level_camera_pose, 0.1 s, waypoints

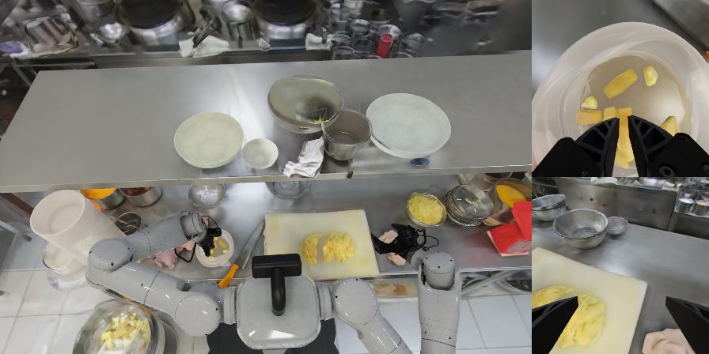R 427 1068 436, -32 57 76, 91 -2 41, 89. L -246 1277 465, 18 98 7, 26 2 -97, 15. Camera 1310, -1 84 54, 100 1 0
R607767359468557576591498541089 L438819366518598507526502403015

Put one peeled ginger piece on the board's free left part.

L439816366519598507526502404010
